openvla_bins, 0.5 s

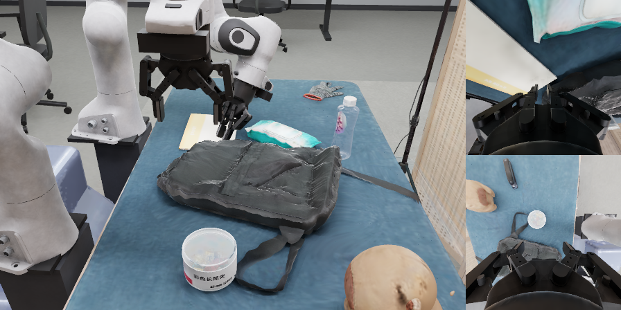R -72 -61 663, -1 85 52, -99 -6 8, 85. L -24 -64 1165, -39 90 19, 64 41 -65, 21. Camera 601, 0 -85 -52

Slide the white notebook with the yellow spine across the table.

128 128 128 128 128 128 255 127 128 132 128 128 128 63
